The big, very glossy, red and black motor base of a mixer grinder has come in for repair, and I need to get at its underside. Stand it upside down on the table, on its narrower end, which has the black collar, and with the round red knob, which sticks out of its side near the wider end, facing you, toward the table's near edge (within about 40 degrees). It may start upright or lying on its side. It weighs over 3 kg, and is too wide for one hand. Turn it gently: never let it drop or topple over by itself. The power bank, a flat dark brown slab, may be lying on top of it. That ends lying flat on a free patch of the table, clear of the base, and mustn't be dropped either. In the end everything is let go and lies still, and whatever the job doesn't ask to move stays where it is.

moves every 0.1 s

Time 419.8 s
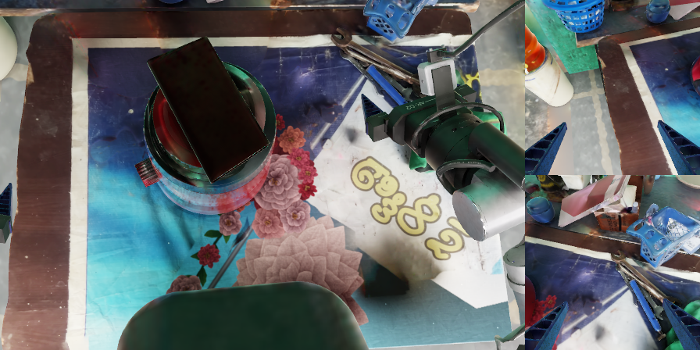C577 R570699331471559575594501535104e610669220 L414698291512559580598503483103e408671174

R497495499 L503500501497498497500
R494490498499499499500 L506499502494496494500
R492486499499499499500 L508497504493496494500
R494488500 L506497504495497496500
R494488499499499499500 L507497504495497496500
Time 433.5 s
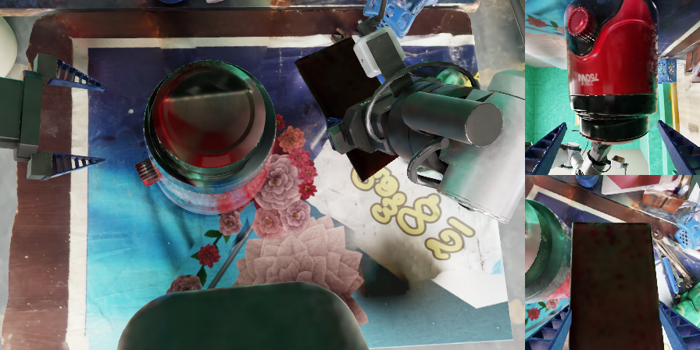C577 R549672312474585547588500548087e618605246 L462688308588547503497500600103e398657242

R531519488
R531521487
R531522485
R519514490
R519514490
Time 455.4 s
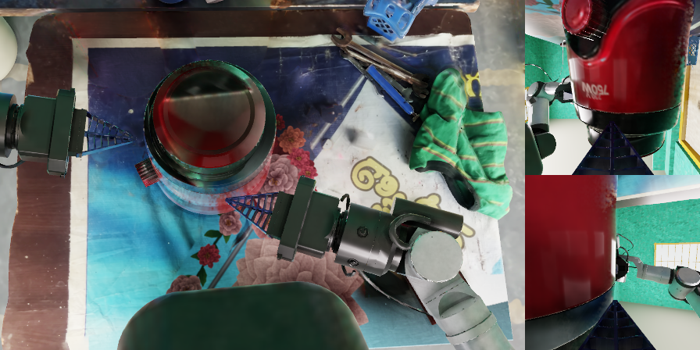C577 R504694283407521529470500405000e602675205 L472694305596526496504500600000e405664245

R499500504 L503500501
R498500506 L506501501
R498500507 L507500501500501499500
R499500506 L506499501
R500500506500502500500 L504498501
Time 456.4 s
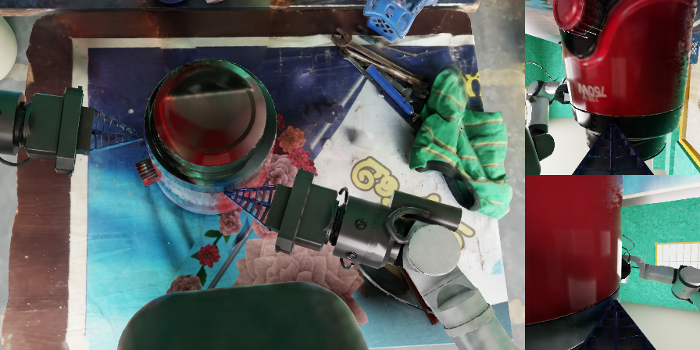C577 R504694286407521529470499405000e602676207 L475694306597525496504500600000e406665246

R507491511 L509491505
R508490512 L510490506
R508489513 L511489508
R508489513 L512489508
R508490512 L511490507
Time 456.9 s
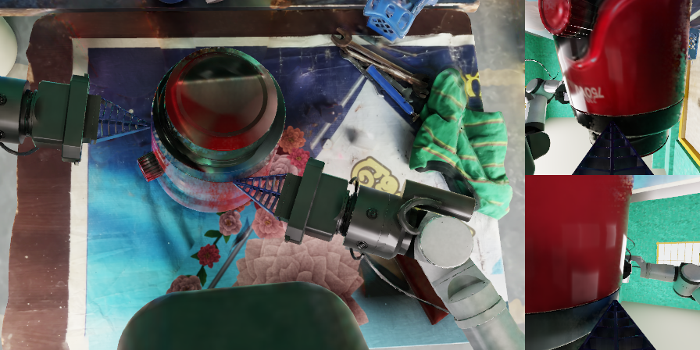C577 R507690289407521530469499405000e604674209 L478690309597525497504499600000e408664248

R508491511 L511492506
R508494509 L509494503
R508496507 L508496500
R509498505501500500500 L507498495500499500500
R510499504 L507500492
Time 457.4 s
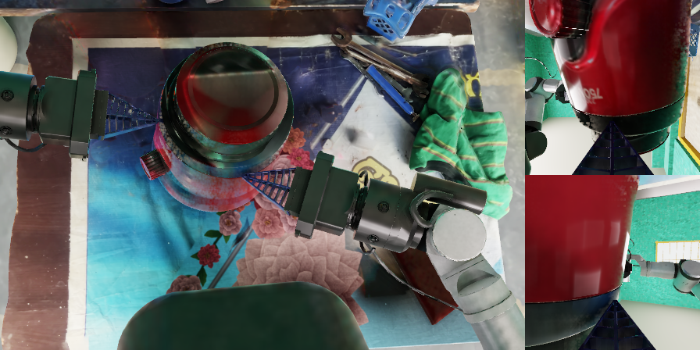C577 R510688290406520529470499404000e605673211 L480688309597525497503499600000e407664247

R512501505501500499500 L508501490500498500500
R514501505501499499500 L509500489500497500500
R515501505 L510501487500497500500
R517501507501500500500 L510501487500497501500
R513502507 L508501490
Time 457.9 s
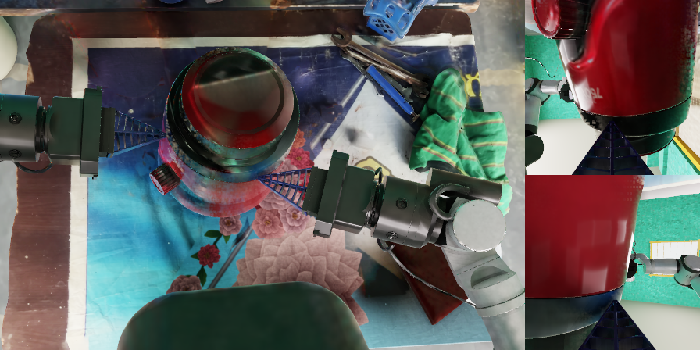C577 R516688290405520525474499403000e606672211 L484687304597525503497499600000e403667239

R513502507500500499500 L509501491500499500500
R515502508501500499500 L511501490500497500500
R513502508 L509501491
R513502509501501499500 L509502491500498501500
R515503509501500499500 L511501491500497500500
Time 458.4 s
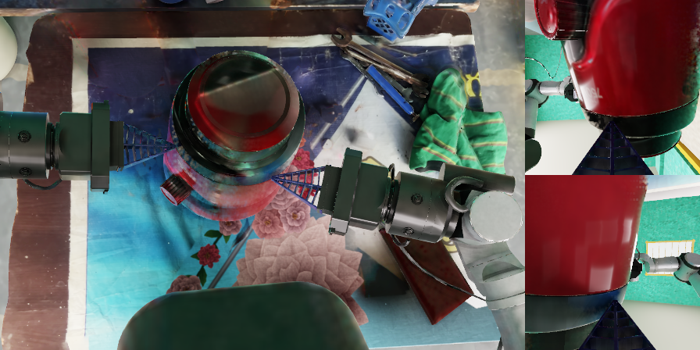C577 R521688290404520522478500402000e607672212 L487687300597525507493500600000e400668233

R512503509 L509501492
R512503510500500499500 L510501492500498500500
R515503511 L512500492500497501500
R512503510 L510501493
R512503510501501499500 L510501493500498500500
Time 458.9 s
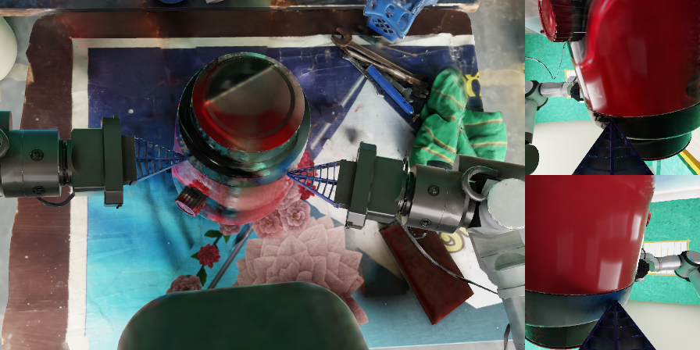C577 R526688292404520519481499402000e608671215 L491687296596525511489500599000e399669228

R513504510501499499500 L513500494500496500500
R511503510 L511501494
R510503511500500499500 L511501494501498500500
R512504510500499499500 L513501494500497500500
R509504509 L510501496500497500500
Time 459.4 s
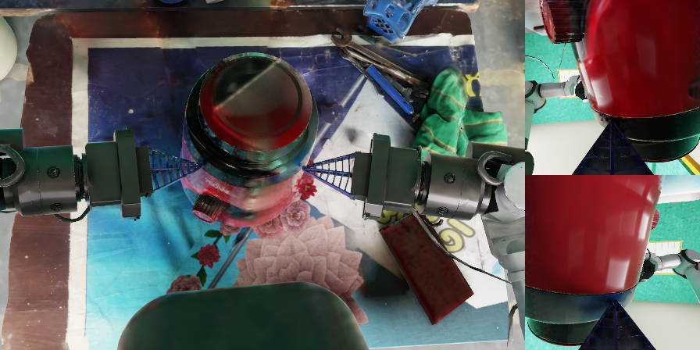C577 R532688294403520515484499401000e609670220 L496687293596525515484500599000e398670224

R509504510501500500500 L510501496500497500500
R510504511 L513500497500496500500
R508504509500500499500 L510500498501497501500
R507504508 L509500498501497501500
R507504508500499499500 L510500500500496500500
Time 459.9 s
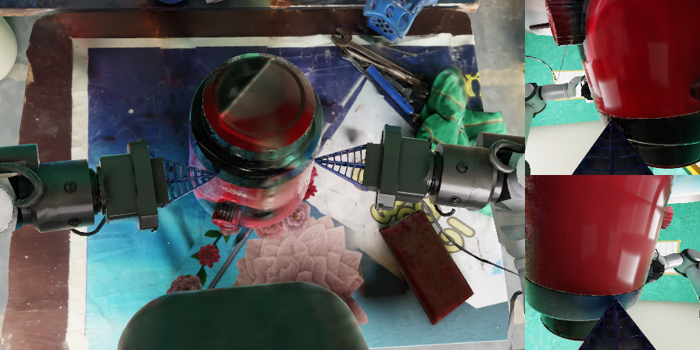C577 R536688297403520513486500401000e609669224 L502687290595526519480500598000e398670222

R507504508500498499500 L510499501501496500500
R505504508 L509500501501497500500
R503504506 L505499502
R502504504 L503499503
R501506499 L501502502
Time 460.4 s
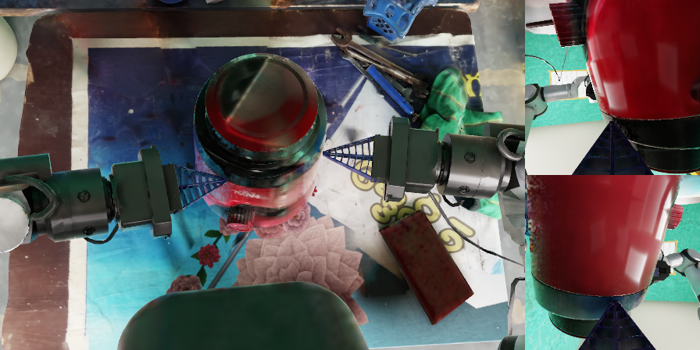C577 R539688299403520512488500401000e609669227 L505687289594526521478500598000e398671221

R500507496 L500504500501497500500
R500508492 L499507498501497500500
R499509491 L499509498
R499509491 L499510499
R499508492 L498510500501497500500
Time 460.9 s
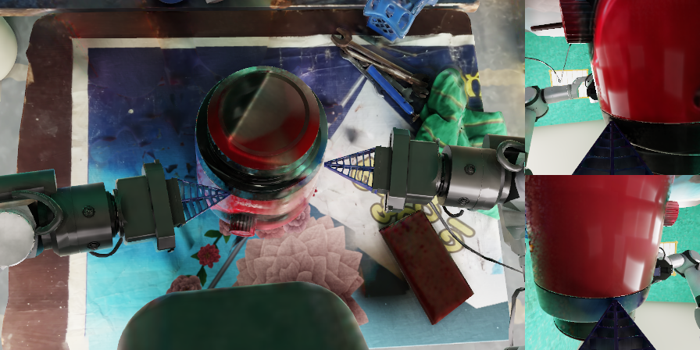C577 R540691296403521512487500401000e610669224 L506691284594525521478500598000e398672217

R498508492 L497509501501497500500
R498507493 L497508502501497501500
R497507494 L497506502
R497506495 L497505503
R497504496 L498505502501499501500
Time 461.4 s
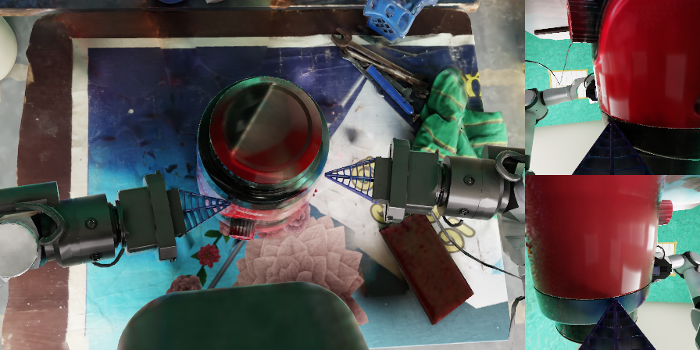C577 R541694293403521512488499401000e609670222 L506693282594525522478499597000e399673214

R498504497 L498504500500499501500
R497502499 L498502502
R498501500501499500500 L498501501500499500500
R499501501 L498500500500500500500
R500500501 L498500499
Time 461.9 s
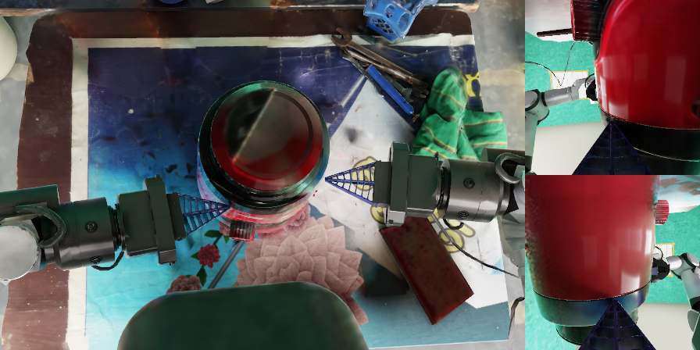C577 R541695291403521511489500401000e609670221 L506694280594526521478500598000e398673213

R501499501 L498500497
R502499500 L498500496
R503498500 L497499496
R504498499 L497499496
R508496497 L496495494
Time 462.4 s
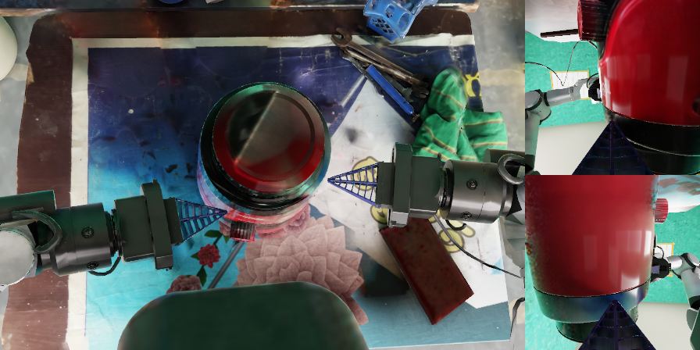C577 R542694291403521511489500401000e610669221 L505694278594526521478500598000e398672211

R511492496 L495492491
R508493498 L496493494
R503497499 L498497498
hold
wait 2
R497500495500501500500 L495500504500502500500
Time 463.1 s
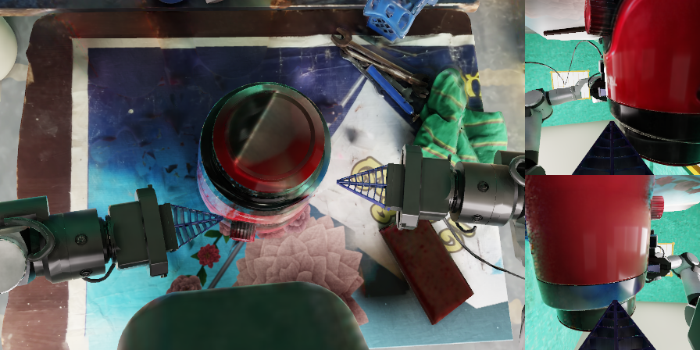C577 R544692290403521511488500401000e611668219 L504692276594526520479500598000e396671210

R494501490500502500500 L491500507500504500500
R493502487500503500500 L489501511501504500500
R493502487 L489501511500503500500
R493501487500502500500 L489502511500503500500
R492501488500503500500 L490502511501504500500
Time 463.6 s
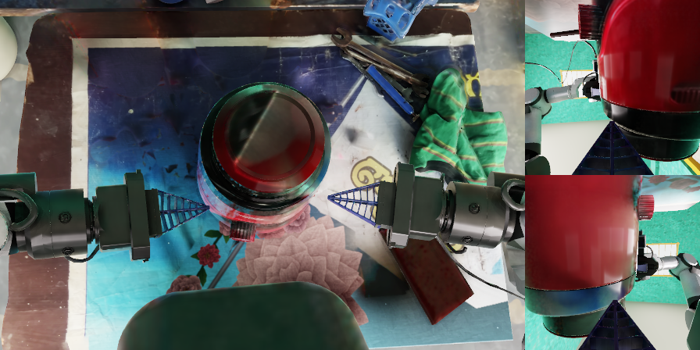C577 R541693284403521515484500401000e610668211 L499693280596525514486500599000e397671215

R492502488500503500500 L490502512500504500500
R492501489500503500500 L490501511500503501500
R496500494 L494500507
R495501495 L496500507501502500500
R493501495500501500500 L496501508501503500500
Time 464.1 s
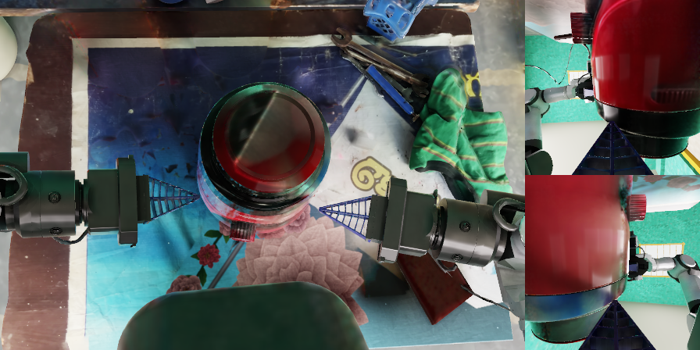C577 R538693280404521519481500402000e609668204 L495694284596526509491500600000e398671220

R492501494500502500500 L496501510500502500500
R492501494 L496500509500502500500
R493501495500501501500 L497500508500502500500
R493501495500501501500 L497501507500502500500
R495502496 L498501505
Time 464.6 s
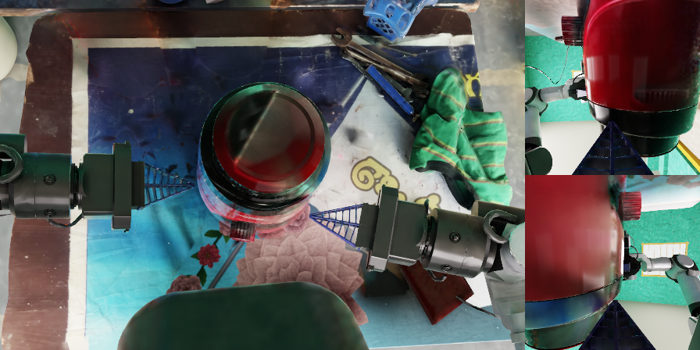C577 R534694277404520521479500402000e607669200 L493694288596526506494500600000e399671225

R495501497500501500500 L499501505501502500500
R495501497 L499500504
R494501496 L499500505500502500500
R495501497500501500500 L499500504
R495501497 L499500505
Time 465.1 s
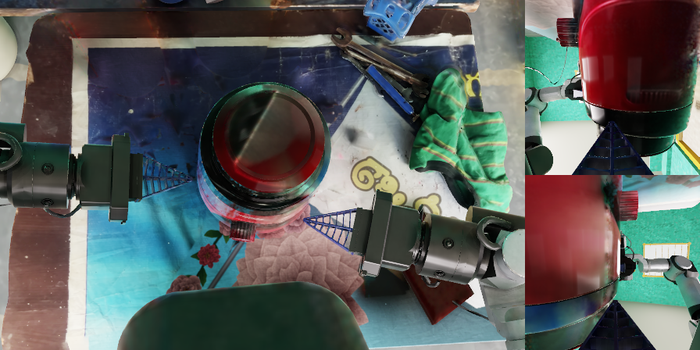C577 R532694276405521522477500403000e606669198 L492694291597526503497500600000e400671228

R495501497499501500500 L499501504500502500500
R495501497 L499501504
R495501497500501500500 L499500505
R495501497 L498500504500501500500
R495501497 L499500504500502500500
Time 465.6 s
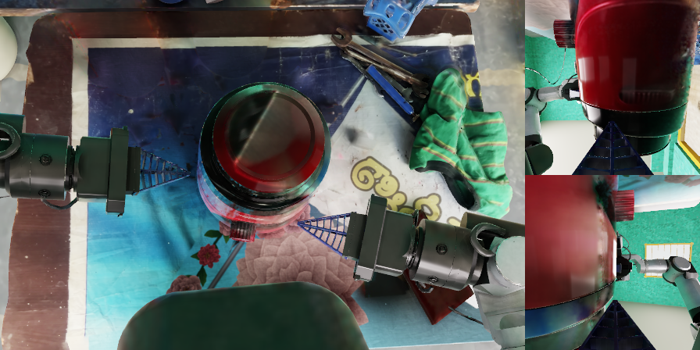C577 R530694275405521523476500403000e605669195 L492694293597526501499500600000e402671231

R495501497500501500500 L499501505
R496501497 L499501504501502500500
R497500498
hold
hold
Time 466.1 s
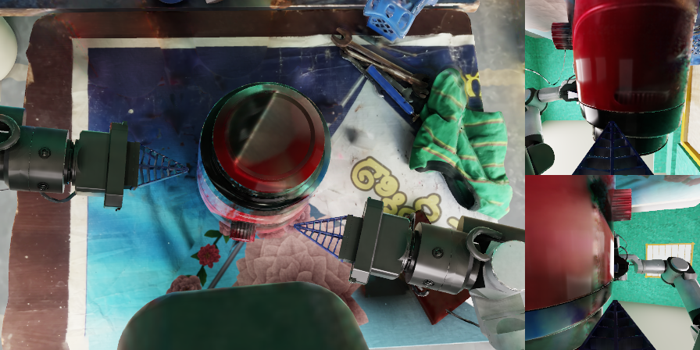C577 R529694274405521524475500403000e605669194 L491695294597526499501500600000e403670233

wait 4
R497500504 L503500501
R495500508 L506500502
R496500506 L505500502
R499500503
R499500504 L503501501
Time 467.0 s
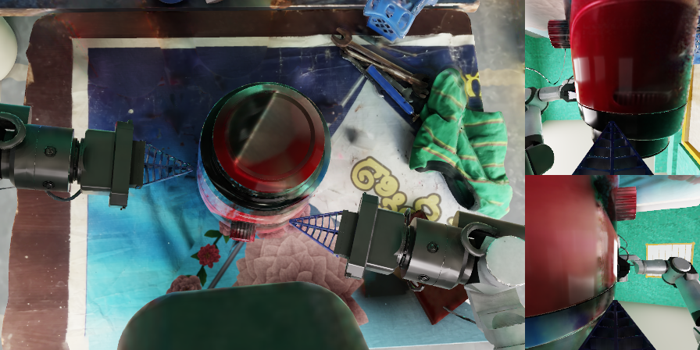C577 R527694276405521524475500403000e605670196 L493694294597526499501499600000e403671234

R498500507 L506501502
R498501507 L506500502
R499500506500501500500 L505499502
R500500505 L504498501
R500499504501501500500 L503497501500500499500
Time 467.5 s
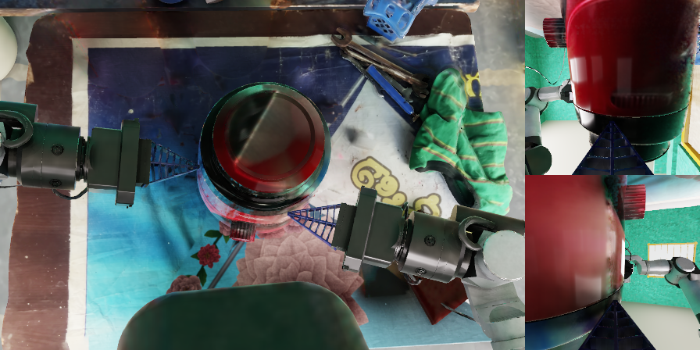C577 R527694278405521525474500403000e604670198 L495694295597526499501500600000e404671235

R501498505 L504496501
R502497506501502501500 L505495502
R503496507 L506493503
R504495508 L507493504
R506492510 L508492505
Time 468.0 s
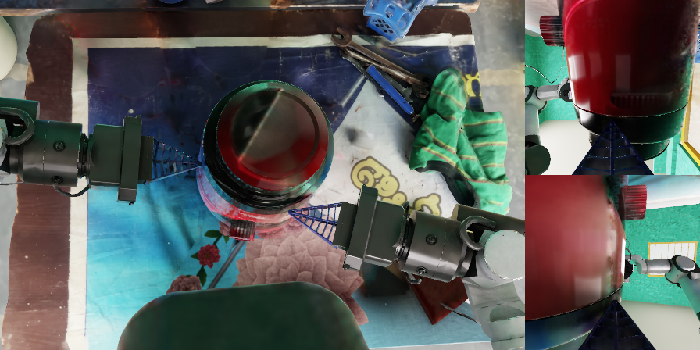C577 R527693279405520525474499403000e604671198 L496693296597526499501500600000e405671236

R507490512 L508490507
R508489513 L509490508
R508489513501501500500 L509491509
R508490513 L509492508
R507491512 L508493507
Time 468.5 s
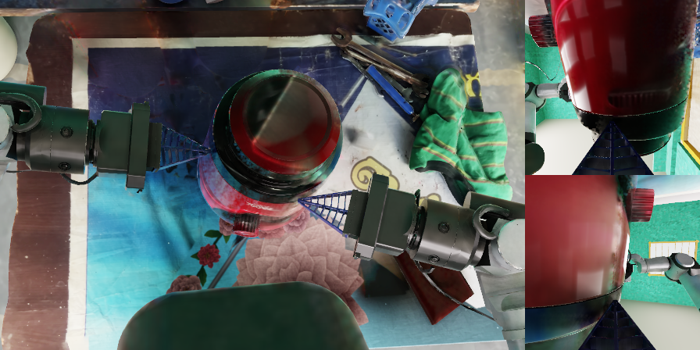C577 R530689283405520525474499403000e607670201 L499689300597525499501500600000e406670240

R507493510 L507495504
R508495508501500499500 L507497501500499500500
R509498506 L507499496500498500500
R510499505500500500500 L507501492
R512500504501499500500 L508502489500498500500
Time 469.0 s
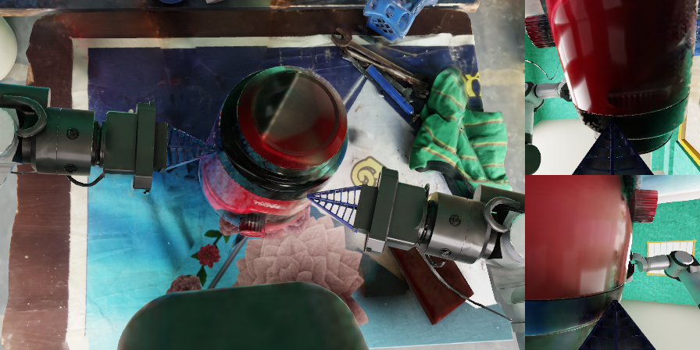C577 R533688284405520523476499403000e608669203 L502687299597525502499499600000e406670239

R514500505 L509502489500497500500
R516501506501499499500 L510502488500497500500
R517501507500499499500 L511503487499497501500
R513501508 L509503490
R513502508501500499500 L509504491500498501500
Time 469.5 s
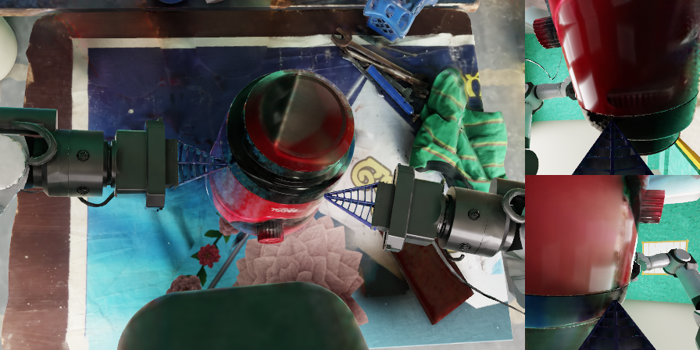C577 R540688284404520520480499402000e610668206 L505687294597525505495500600000e404671234

R515502508501499500500 L511503490500497500500
R500500500 L500500500500500500500
R500500500 L500500500
L504498498
R503499503 L499500499
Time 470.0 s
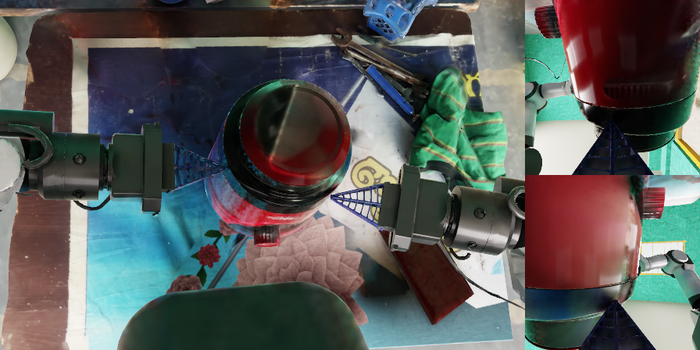C577 R542689284404520518481499402000e610668207 L504686292597525504496500600000e403671233

R501498504 L498500503
R501499504 L499499504
R501499503 L501498504
R501499502 L501498503
R501499502 L501498503
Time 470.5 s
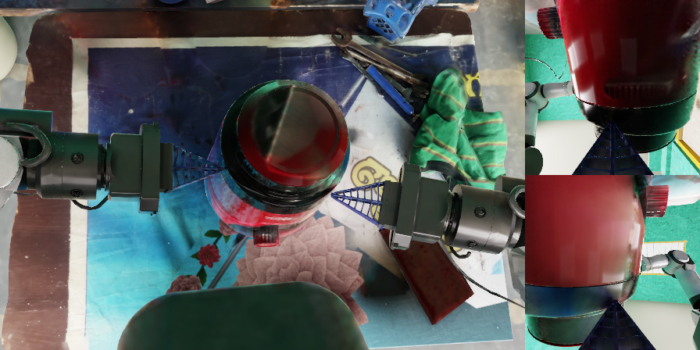C577 R542689285404520519480500402000e610668208 L504687293597525504496501600000e403671233

L501498503
L501498503
L501498503
L501498503
L501498503
L501498503
L501498503
L501498503
L501498503
L501498503
L501498503
L501498503
L501498503
R498500500 L503499504
R496500501 L506500505
R494500501499501499500 L507502505501498499500
R493500500 L509504503
R500501499 L514505495500498500500
R508502500500498500500 L520505490500497500500
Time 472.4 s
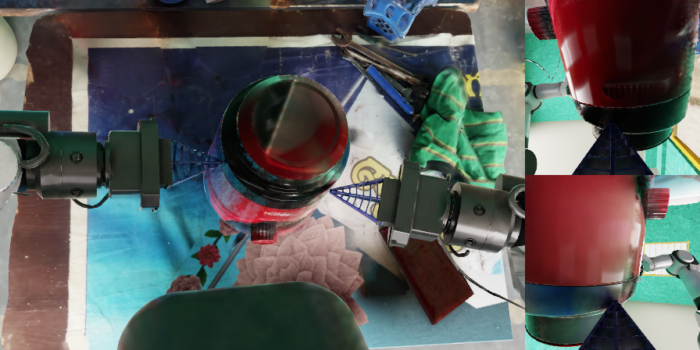C577 R542688286404521520479500402000e610668208 L504686295597524509491499600000e402671232

R508502501 L520504489
R508501503500498500500 L520507488500499500500
R500500500500500500500 L500500500
R500500500 L500500500500500500500
R500501497 L506500496
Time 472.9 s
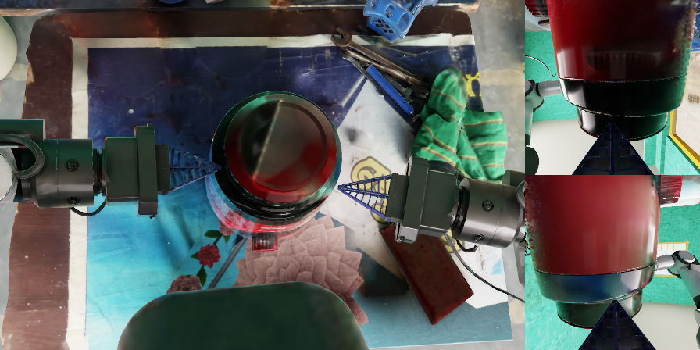C577 R544688287404521520479500402000e611667209 L503684293597524510490499600000e401670229

R500501497 L504500497
R499500496 L502502497
R499500496 L502502497
R499500497 L502502497
R499501496 L502502497
R499501497 L502502497
R499501498 L502502497
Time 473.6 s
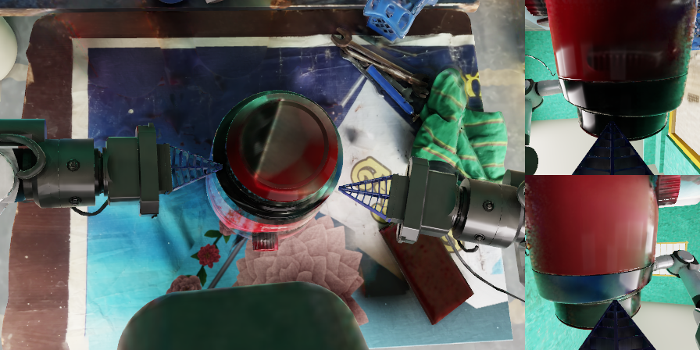C577 R544688287404521519480500402000e611667210 L503683293597523510490499600000e401671229

L502502497
L502502497
L502502497
L502502497
L502501497
L502501497
L502502497
L502502497
L502502497
L502501497
L502501497
L502502497
R501500500 L501502496
R502500500 L499502496
R504500500 L496501496
R506499500 L494500496
R507501500 L489501499
R507502500 L486503499
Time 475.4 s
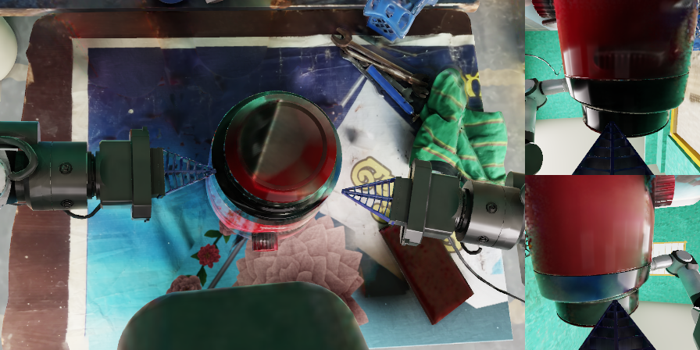C577 R546689286404521519481499402000e611667209 L500684291597523508492499600000e400670228

R504502501 L490503500
R502502496 L493504500
R501502490501500499500 L493506499
R500503486 L492508499
R500502489500500499500 L493506500
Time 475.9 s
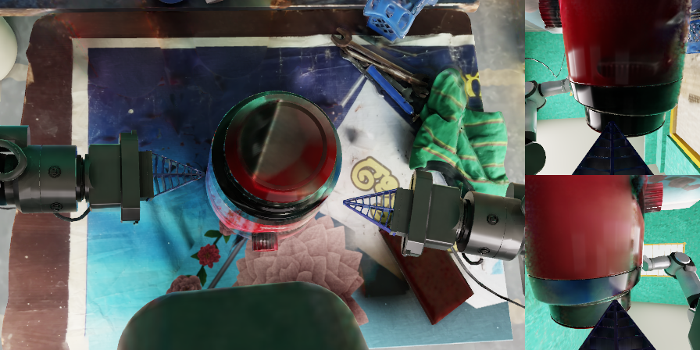C577 R546690282404522519481500402000e610667206 L497686291597523509491499600000e399670226

R500503489500500498500 L496506498
R499503489 L498508496500501501500
R499503490 L499509495499501502500
R499502491 L500508497
R497502493500500499500 L500507497500501502500
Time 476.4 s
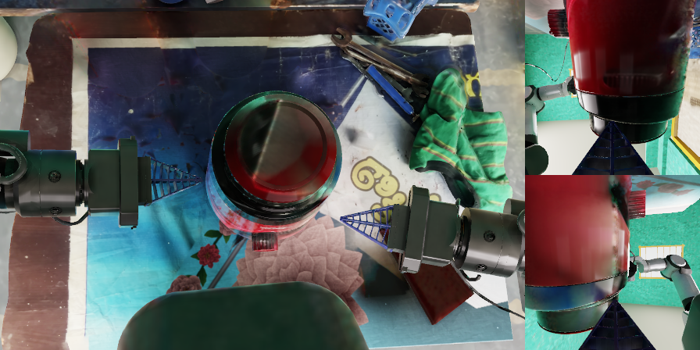C577 R545692276405523518481500402000e610666201 L496690289597525507493500600000e399671225

R495503495500500498500 L501507496
R494503497 L501506496500501501500
R494502496 L501506496499501501500
R495502496 L501506496
R496502497500501499500 L500505497
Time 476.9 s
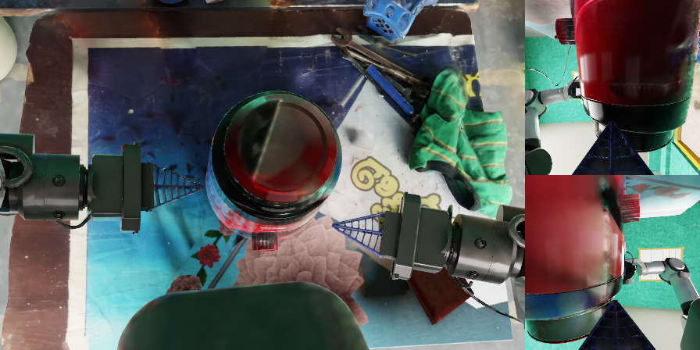C577 R543694274405525519481500402000e609666198 L497692287596527506494500600000e399671225

R496502498 L500505498500501501500
R496501499 L500505498
R496501499 L501504498
R496501499 L501503498500500501500
R495502499500500499500 L501504498
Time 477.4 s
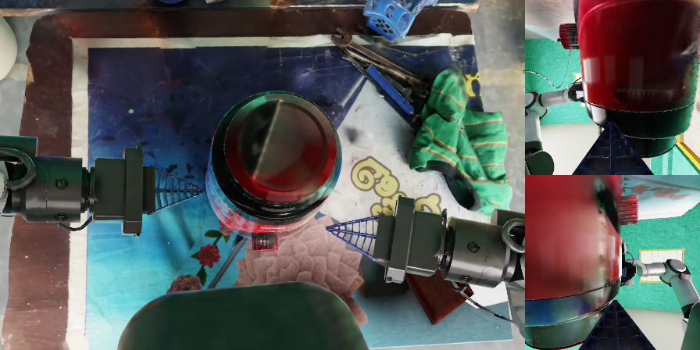C577 R541694273405526519480500402000e608666197 L497694286596528505495500600000e399671225

R495502499 L500504498499500501500
R496501499 L500504498
R496501499 L500504498
R496502499 L500504498500501501500
R495502499500500499500 L500504497
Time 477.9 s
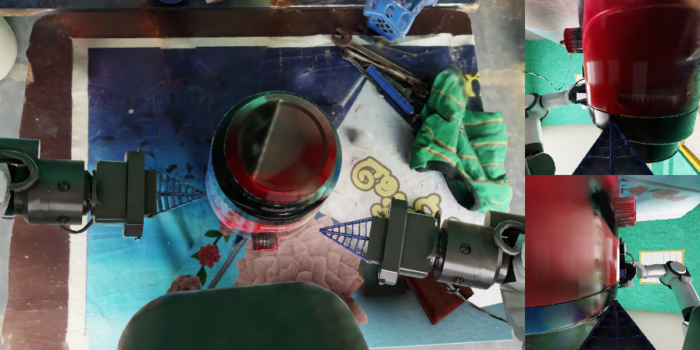C577 R538695272406527519480500402000e608666196 L497695285596529504496500600000e399671225

R497501499 L500503499
L500502499
hold
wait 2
R497499505500500497500 L501500503500499503500
R493499508499500494500 L503499507499499505500
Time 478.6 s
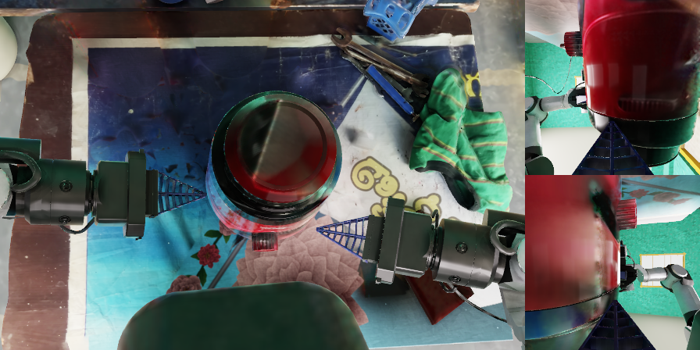C577 R537696273407530519480500402000e608666196 L498696286595531504496501600000e399671225

R494498505500499496500 L503497505500500504500
R497498501 L501498502
R498500503 L502500501
R497500505 L505501503
R497500506 L506500503
